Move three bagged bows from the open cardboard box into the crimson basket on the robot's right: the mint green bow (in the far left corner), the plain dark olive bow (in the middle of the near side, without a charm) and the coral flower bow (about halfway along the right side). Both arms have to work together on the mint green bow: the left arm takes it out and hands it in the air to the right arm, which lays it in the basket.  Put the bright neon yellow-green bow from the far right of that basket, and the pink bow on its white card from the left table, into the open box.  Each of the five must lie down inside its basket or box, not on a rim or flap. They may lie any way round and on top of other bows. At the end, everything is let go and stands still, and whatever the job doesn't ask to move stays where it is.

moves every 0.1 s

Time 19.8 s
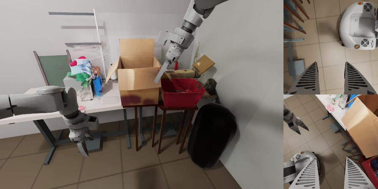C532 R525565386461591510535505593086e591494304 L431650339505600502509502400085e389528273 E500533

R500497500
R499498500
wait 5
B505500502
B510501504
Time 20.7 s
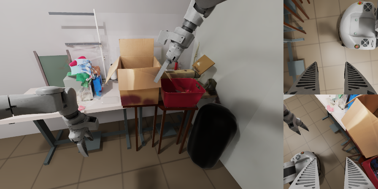C532 R525564386460591510535505593086e591493305 L431650339505600502508502400085e389528273 E500533

B515501505
B519501506
B521502506
B522502506
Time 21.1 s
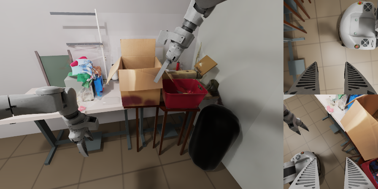C533 R523561397460591511536505593086e588490315 L429647350505600502508502400085e385525285 E500533

B522502506
B522502506
B522502506
B522503506
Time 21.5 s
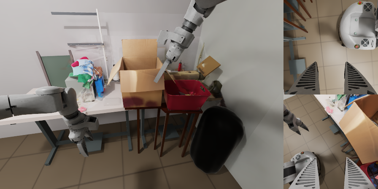C532 R517561394460591510535505594086e583491313 L423648347505600502509502400085e381526281 E500533

B522503506
B522503506
B522503506
B522502506
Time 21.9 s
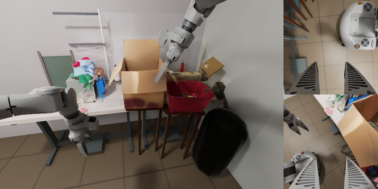C532 R521563392460591511536505593086e586493310 L427650346505600502508502400085e384528280 E500533

B522502506
B522502506
B522503506
B522503506
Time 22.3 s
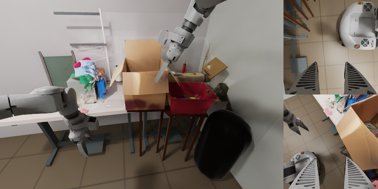C531 R520562393461591511537505593086e584492310 L425649347505600502507502400085e382526283 E500533

B522503506
B522503506
B522502506
B522502506
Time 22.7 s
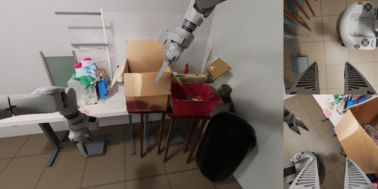C533 R521562393460591511536505593086e586491311 L427648347505600502507502400085e383526281 E500533

B522502506
B522502506
B523503506
B523503506
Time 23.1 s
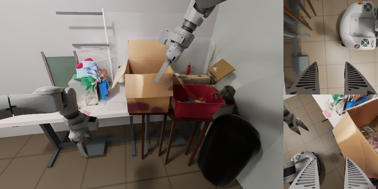C533 R520565387460591510535505593086e586494305 L426651339505600502508502400085e384529274 E500533

B523503506
B522503506
B522502506
B522502506
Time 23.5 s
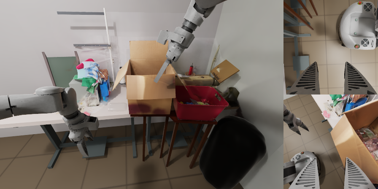C533 R522562394460591511536505593086e587492312 L428649347505600502508502400085e385527282 E500533

B522502506
B522502506
B522503506
B522503506
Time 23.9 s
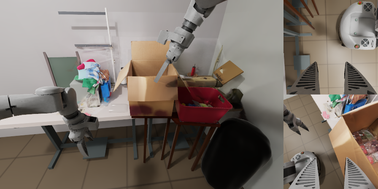C533 R522564390460591511537505593086e587493307 L428650344505600502507502400085e384528279 E500533

B522503506
B522503506
B522502506
B522502506
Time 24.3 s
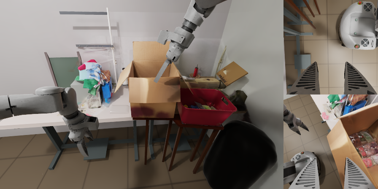C532 R520563394460591510535505593086e586492312 L426649347505600502508502400085e383527281 E500533

B523502506
B523502506
B523503506
B522503506
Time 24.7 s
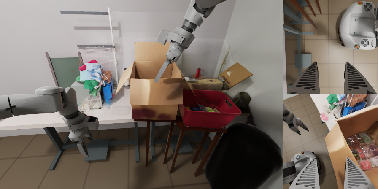C532 R520561391460591511536505593086e586490309 L427647344505600502508502400085e384525278 E500533

B522503506
B522502506
B522502506
B522502506
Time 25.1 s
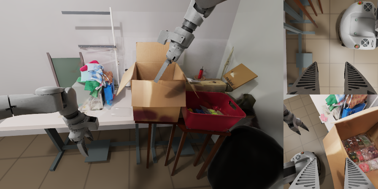C532 R519562390460591511536505593086e585492308 L425649344505600502507502400085e382526279 E500533

B522502506
B522503507
B522503506
B523503506
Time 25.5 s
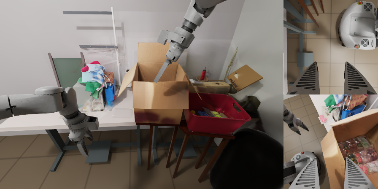C532 R523563394460591510534505594086e589492312 L429649345505600502509502400085e387527279 E500533

B523502506
B523502506
B523502506
B522502506
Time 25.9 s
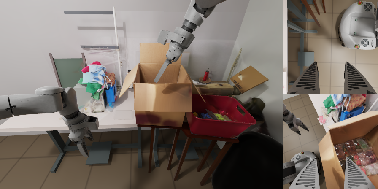C532 R522563393460591510535505593086e588492311 L428649346505600502508502400085e385527280 E500533

B522502506
B522503506
B522503506
B522503506
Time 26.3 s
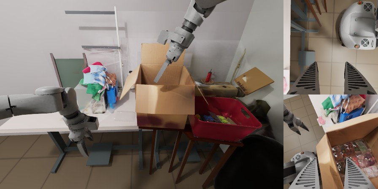C532 R523565392460591510535505594086e589494310 L429651344505600502509502400085e387529279 E500533

B522502506
B522502506
B522502506
B522502506
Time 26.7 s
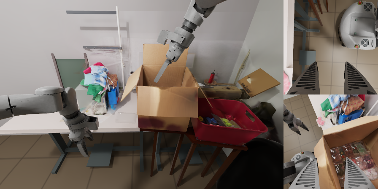C532 R523563389460591511536505593086e588493307 L429650342505600502508502400085e386527277 E500533

B523502506
B523502506
B523502506
B523503506
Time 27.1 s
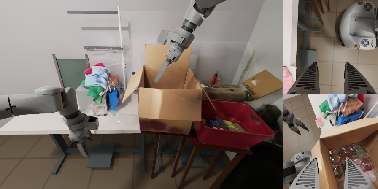C533 R523565393460591511536505593086e588494310 L429651346505600502508502400085e386529280 E500533

B522503506
B522503506
B522502506
B522502506
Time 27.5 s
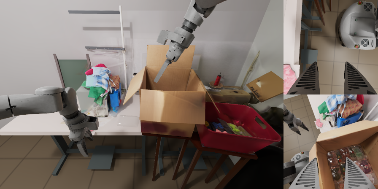C532 R519559395460591510535505594086e585488313 L425645347505600502509502400085e383523281 E500533

B522502506
B522502506
B522502506
B522502506
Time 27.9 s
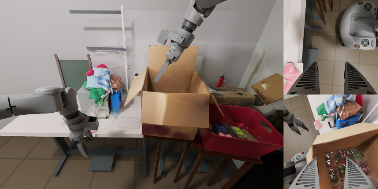C533 R521564391460591511536505593086e587493309 L427650344505600502508502400085e384528278 E500533

B523502506
B523502506
B523502506
B523502507
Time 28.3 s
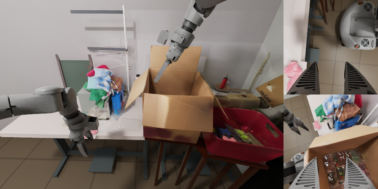C532 R523563392460591510535505593086e589492310 L429649344505600502508502400085e386527279 E500533

B522503506
B522503506
B522503506
B522502506
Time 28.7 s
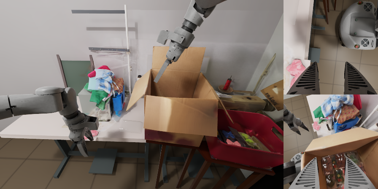C532 R522561390460591511536505593086e587490308 L427647344505600502507502400085e384525279 E500533

B522502506
B523502506
B523502506
B523502506
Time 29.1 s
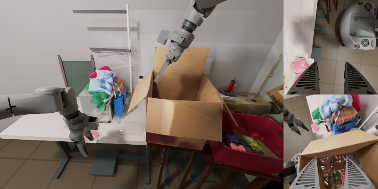C531 R523562392460591511535505593086e589491310 L429648345505600502508502400085e386526279 E500533

B523502506
B522502506
B522502506
B517502504
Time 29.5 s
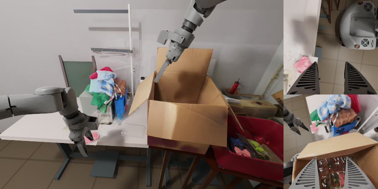C533 R524564392460591511536505593086e590493310 L430650345505600502508502400085e387528280 E500533

B512502503
B508501502
hold
hold
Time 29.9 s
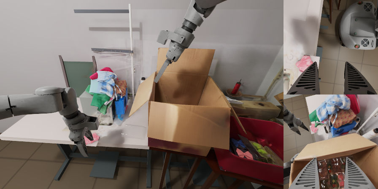C532 R521562396460591511536505593086e586492314 L426649350505600502507502400085e383527285 E500533

hold
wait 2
R509512499501495498500 L500501500
R517523498502491496500 L500501501
R531542495502484494500 L499502502
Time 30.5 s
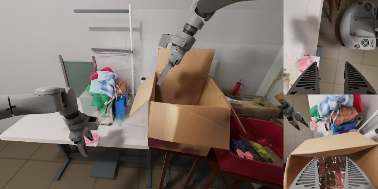C532 R525568396463592510527500596086e589494313 L426649350505600502507502400085e383527285 E500533

R539554492502479492500 L498502504501500500500
R542560490502477492500 L497503505502501500500
R541560490502477492500 L496504506
R541561490502478492500 L494505507502501501500e501496502
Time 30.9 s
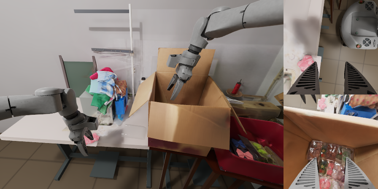C532 R542590394473596505496494600086e598502312 L425651351505600504506503400085e383527285 E500533

R541561490502477492500 L494505509503501501500e501496503
R540559491502477492500 L496500516505501501500
R540558490502477492500 L495503514504501501500
R538553491501477492500 L493506512503502501500
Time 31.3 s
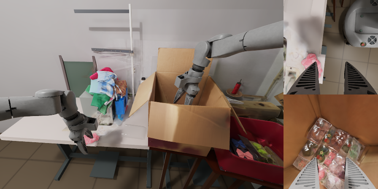C532 R559612392484599502463492592086e603511312 L423652356503600509504509400085e383526285 E500533

R535548491500478492500 L492508512503502501500
R531541491500478492500e497514506 L492508512504502501500
R528536491499477492500e494512507 L492507512504502501500
R522526494498476492495 L492507511503502501504
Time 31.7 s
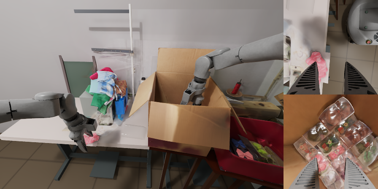C532 R571626390496600500435497576084e602517314 L420655361503599514501514401086e383527285 E500533

R521523493497476491495 L492508511503502501500
R520521492497476491495 L492508512504502501500
R518519492497477492500 L492508512504502501500
R518517492497477492500 L492508511503501501500
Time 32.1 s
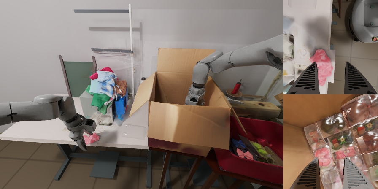C532 R579633388508600498414508550078e597522317 L417658365502598519499519402088e383529285 E500533

R518517492497477491500 L492508511503501501500
R513521493497485494500 L493506510503502501500
R508524495498493497500 L494505508503502501500
R505517496499497499500 L496503505
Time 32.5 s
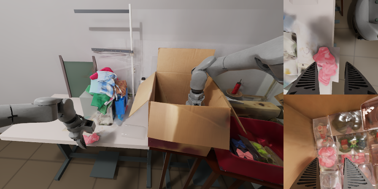C532 R583640387515599498407515533078e595525319 L415660369501597523496523403088e384530286 E500533

R503508496 L497502501
R502503497 L498501500
R503503497
R503503497
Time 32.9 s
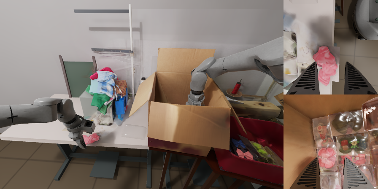C532 R583641387515599498407515533078e595525319 L414660369501597523496523403088e384530286 E500533

R503503497
R502502498
hold
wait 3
R503505499501503499495 L500501505500501500507
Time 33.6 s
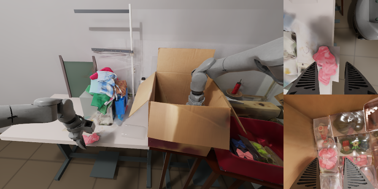C532 R584642386516599498407515533078e595526319 L414660369501597523496523403088e384530286 E500533

R507510497502506498495 L499503509500502500507
R507512498502505498500 L501507508500502500505
R504511501501503499500 L502510506
R502510502 L502513504
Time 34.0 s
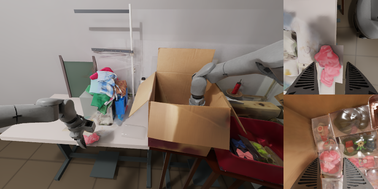C532 R587647385518598498409517538073e596526318 L413663373501597524494524403094e385531288 E500533

R502509501 L502515502
R501506502 L503512499
R500503502 L504507498
R500501502 L503503499
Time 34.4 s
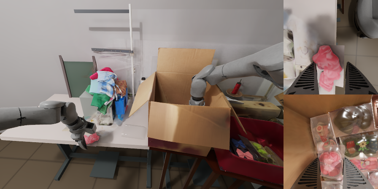C532 R587649385518598498409517538073e596528318 L413667373501597524494524403094e386533290 E500533

R500500502 L503501499
R500500502 L503501499
R500500502 L503501499
R500499502 L503500499
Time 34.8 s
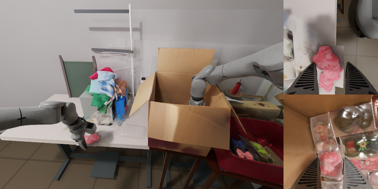C532 R587649385518598498409517538073e596528318 L414667373501597524494524403094e386533290 E500533

R500499502
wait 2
L501501500
L501502500500501500500
L501503500
L500503500
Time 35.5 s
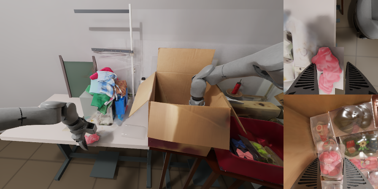C532 R587649385518598499409517538073e596528318 L414667373502597523494523403094e386533290 E500533

L500503500
L499503500
L498503500
L498503500
L500500500
hold
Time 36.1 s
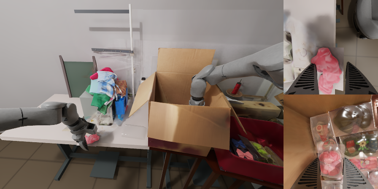C532 R587649385518598499409517539073e596528319 L415668373502597524493524403094e386533290 E500533

hold
hold
R500500500500500500495 L499500500500500500495
R500500500500500500495 L499500500500500500495
R500500500500500500494 L499501500500500500494
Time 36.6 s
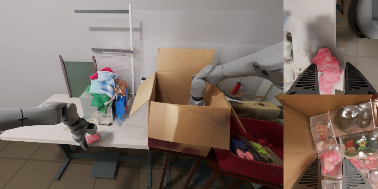C532 R587649385518598499409517539068e596528319 L415668373502597524493524403089e386533290 E500533

R500501499500500500494 L499501500500500500494
R500501499500500500494 L499501499500500500494
R501501500500500500494 L499501498499500500494
R501501500500500500494 L499502498499500500494
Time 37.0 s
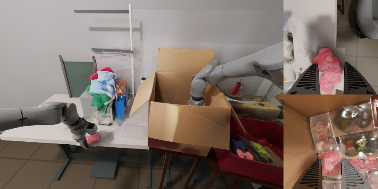C532 R587649385518598499409517539063e596528318 L415667373502597524493524403082e386533290 E500533

R501501500500500500494 L500502498499500500494
R500501499500500500507 L500502497499500500494
L499503497499500500494
L499503497499500500494
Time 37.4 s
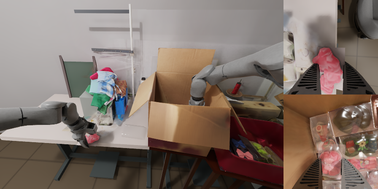C532 R587649385518598499409517539062e596528318 L415667374502597525493525403076e386533290 E500533

L500503497499500500495
L500503497499500500495
L499503496499500500507
L499503496
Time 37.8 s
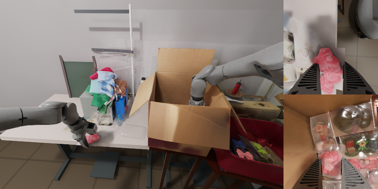C532 R587649385518598499409517539062e596527318 L415667374502597525493525403075e386533290 E500533

L500503497
L500503497
L499503497
L500503497
L500503497
L499503497
R497496499 L499495494
R494492497 L499487492
R490481496500501501500 L508474480495495500500
